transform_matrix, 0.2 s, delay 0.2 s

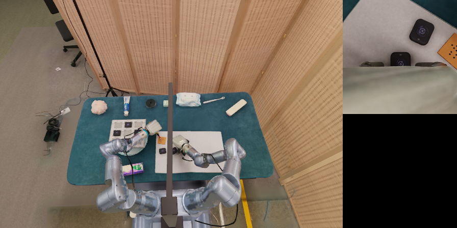R 371 -34 36, -25 40 -88, 84 54 0, 55, tips -21 88 126, -35 132 145, -32 80 87, -47 77 77, -62 78 66. L 506 98 54, 18 -2 -98, 55 -83 11, 12, tips -2 96 111, 17 113 139, 24 77 98, 36 78 78, 52 78 69. Camera -129 -8 1287, 53 -1 -85, -3 -100 -1
right matrix: -0.471 0.845 -0.254 0.371 0.746 0.535 0.395 -0.034 0.470 -0.003 -0.883 0.036; gripper: 0.055; thumb: -0.021 0.088 0.126; index: -0.035 0.132 0.145; middle: -0.032 0.080 0.087; ring: -0.047 0.077 0.077; little: -0.062 0.078 0.066
left matrix: 0.819 0.546 0.177 0.506 0.558 -0.830 -0.019 0.098 0.136 0.114 -0.984 0.054; gripper: 0.012; thumb: -0.002 0.096 0.111; index: 0.017 0.113 0.139; middle: 0.024 0.077 0.098; ring: 0.036 0.078 0.078; little: 0.052 0.078 0.069

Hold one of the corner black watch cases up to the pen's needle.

right matrix: -0.473 0.843 -0.254 0.370 0.745 0.537 0.395 -0.033 0.470 -0.002 -0.883 0.035; gripper: 0.052
left matrix: 0.820 0.544 0.180 0.505 0.556 -0.831 -0.020 0.098 0.139 0.116 -0.983 0.051; gripper: 0.000
